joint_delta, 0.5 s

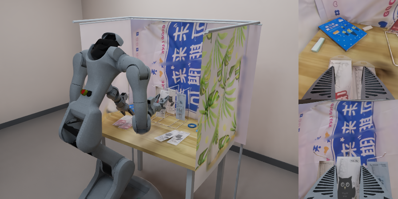R joints -57 -10 -43 -77 -9 37 -42, 535 9 244, 95 13 28, 13 -99 0, 69. L joints 74 0 -8 -132 -28 67 25, 445 296 38, 62 12 -78, 27 -96 6, 82. Camera -992 -1146 915, 72 61 -34, 65 -76 0

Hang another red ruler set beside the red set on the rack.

R542522499566517522511496 L500500500500500500500499
